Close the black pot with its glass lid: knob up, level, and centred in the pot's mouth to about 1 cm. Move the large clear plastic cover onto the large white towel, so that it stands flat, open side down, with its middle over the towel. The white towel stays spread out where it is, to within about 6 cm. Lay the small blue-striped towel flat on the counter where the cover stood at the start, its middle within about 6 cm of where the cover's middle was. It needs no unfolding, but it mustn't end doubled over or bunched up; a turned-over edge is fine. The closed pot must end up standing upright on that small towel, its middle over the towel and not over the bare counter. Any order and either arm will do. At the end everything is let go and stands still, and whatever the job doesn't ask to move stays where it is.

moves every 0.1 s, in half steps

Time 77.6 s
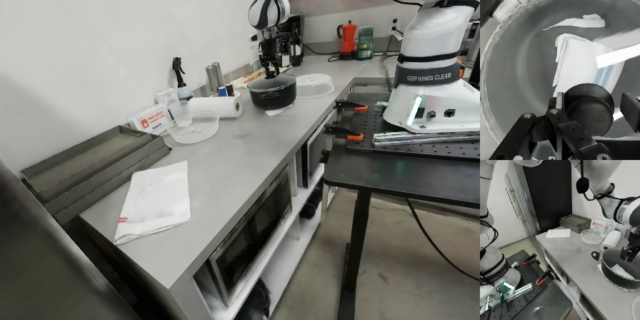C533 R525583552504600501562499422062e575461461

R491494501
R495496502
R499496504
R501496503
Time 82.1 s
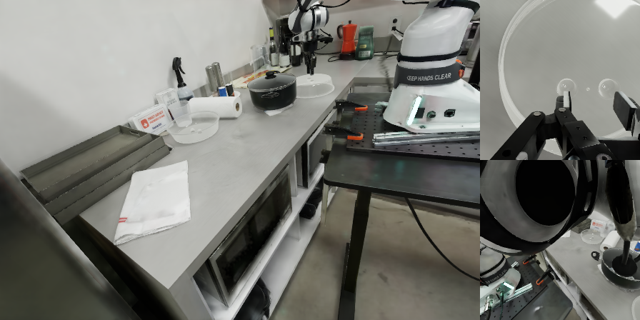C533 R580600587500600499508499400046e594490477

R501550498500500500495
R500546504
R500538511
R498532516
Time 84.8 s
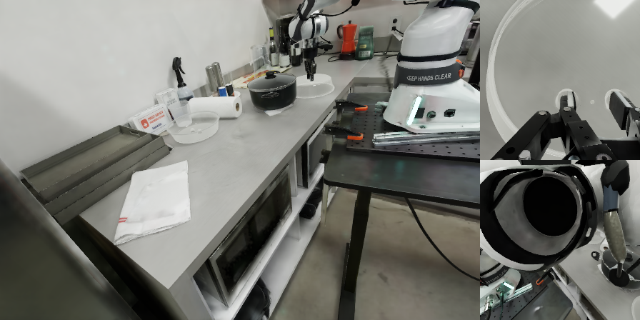C533 R580608587500600499508499400042e594496478

R501508503502500501460
R501508503
R501508503
R501508503
R501508503
R501508503
R501508503
R501508503
R502508501
R502496501
R502482501
R504452501
R506422500
R516376497500498500490
R524332492
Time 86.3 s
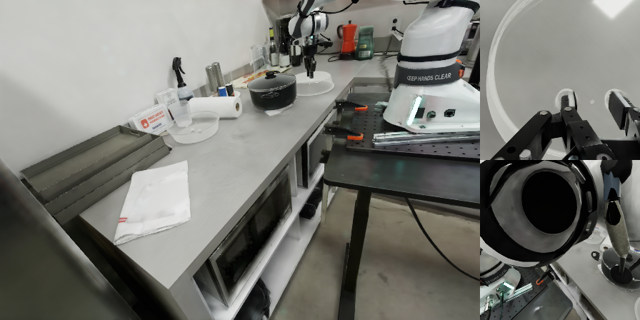C533 R580602590500600501508501400040e594492478

R515302469
R504290444494496500490
R471302411492496499490
R443322383492496499490
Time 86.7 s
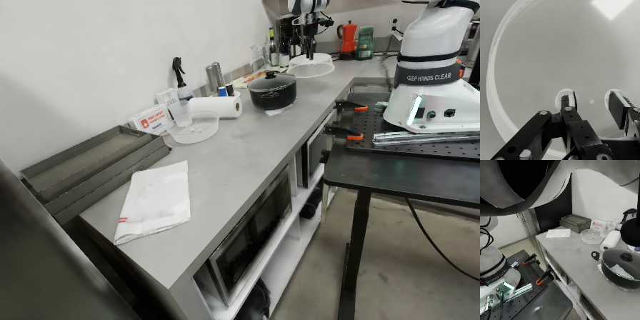C533 R580577590499600504510504401040e594476474

R415350360490496498490
R399368346491498497490
R392390335491498497490
R396404330493500495490
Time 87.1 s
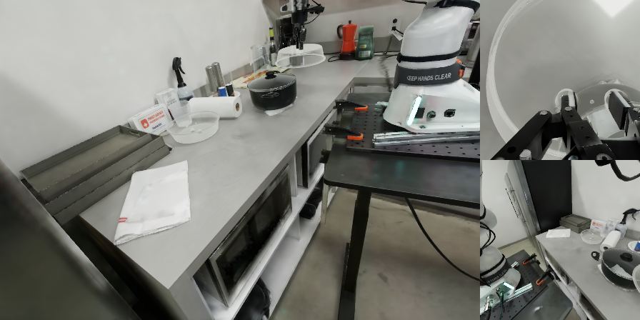C533 R565563578498600502512502401040e590460465

R402424326495500496490
R407438325498500495490
R409454324
R411466325500500494490
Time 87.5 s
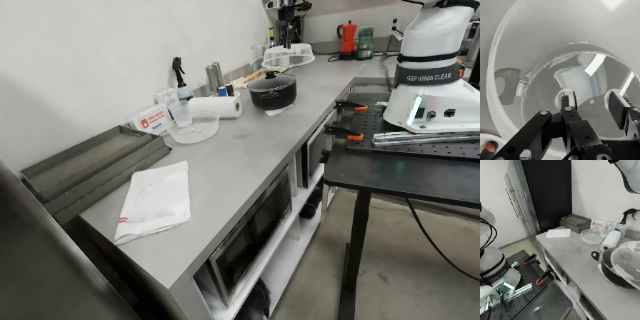C533 R544556556497600498514499401040e586446453

R413472325502500494490
R414474328502500494490
R415474330504500495490
R416472335505500493490
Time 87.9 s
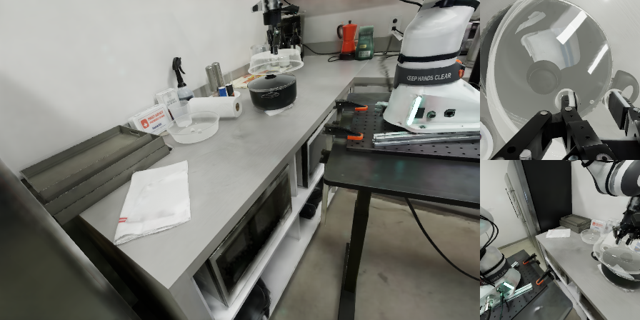C533 R526556535497600497515498401040e582439443

R416472335505500493490
R417472337505500493490
R418476340506500496490
R421480345506500496490
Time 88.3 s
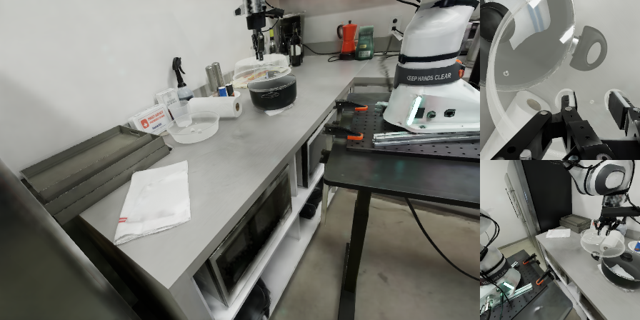C533 R508556514498600497517497401040e579436436

R422490348506500496490
R423496350506500496490
R422506352506500496490
R423514357507500494490
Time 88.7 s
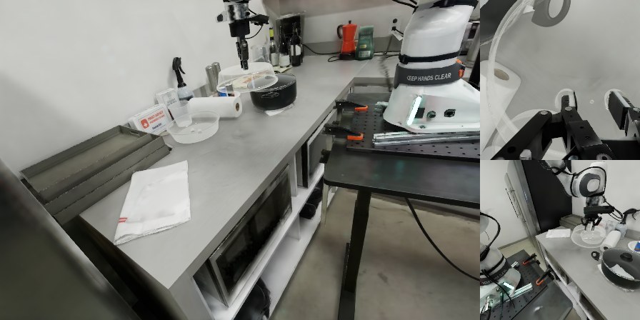C533 R491558493498600497518497402039e574435431

R421520360507500494490
R418526363506500496490
R415532366506500496490
R414534370505500498490
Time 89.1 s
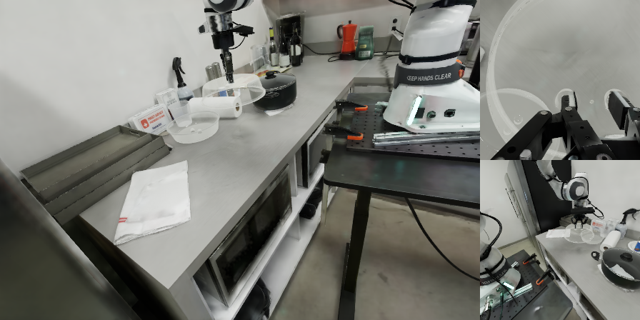C533 R476563472499600497519497402039e568437427

R408532374505498498490
R403532377505498498490
R400530378505498498490
R397530379505500498490
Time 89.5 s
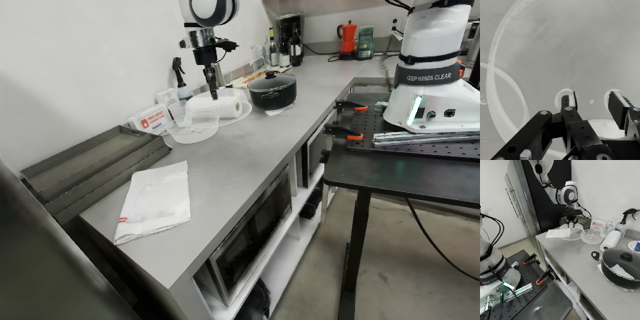C533 R461570453499600497520497402039e558442425

R396530378505500498490
R393530380507500498490
R393530380505498498490
R393530380505498498490
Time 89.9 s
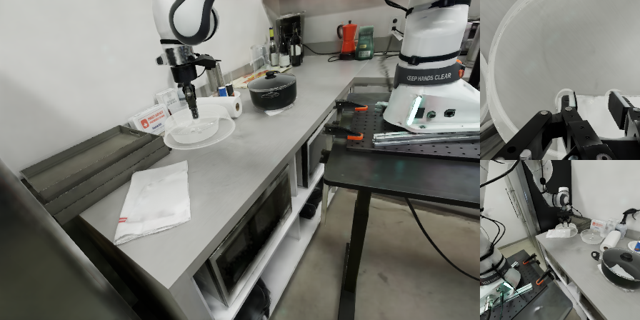C533 R444576433498600497521498402039e547450422

R392528382506498496490
R393528384507500494490
R392528383507500494490
R389528385507500494490
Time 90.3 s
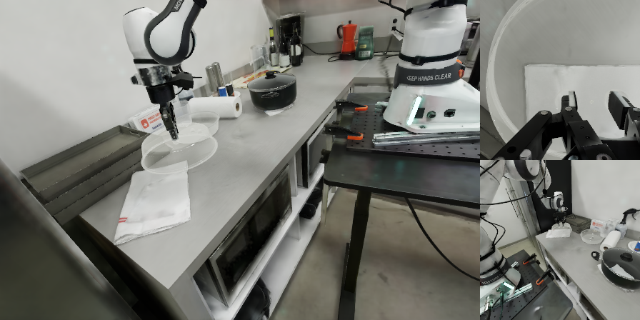C533 R429583414498600496523497403039e536463416

R394544395508500495490
R397558403508500496490
R417572429508500496490
R436582453508502496490
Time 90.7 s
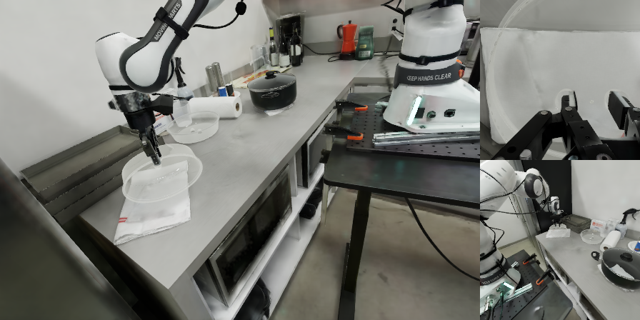C533 R416595398499600496524497403039e526480408

R458566482507502498490
R470546500507502498490
R478520507507502498490
R481500506507502498490
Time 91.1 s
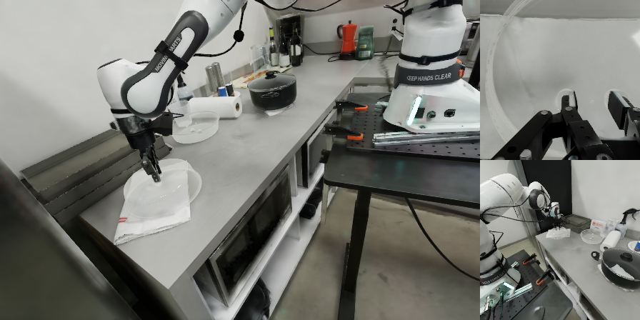C533 R412606396499600497524497403039e523494405

R489488502507502498490
R494488500507500498490
R498486499507500498490
R498486499507500498490
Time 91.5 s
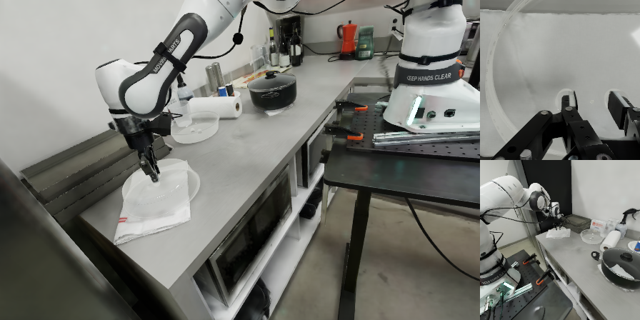C533 R411606396499600497523497403039e523495405

R500486500507500498490
R500486500507500498490
R500488500505500498490
R502488501
R501490503
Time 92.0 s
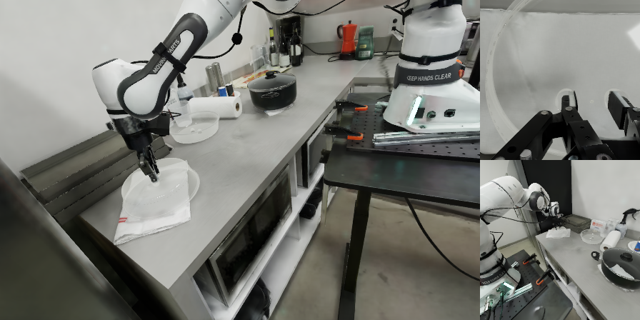C533 R411605396500600499524499403039e523496404

R501492503
R501494503
R500494500
R500496500
R501496498
R501496498
R501496498
R501496498
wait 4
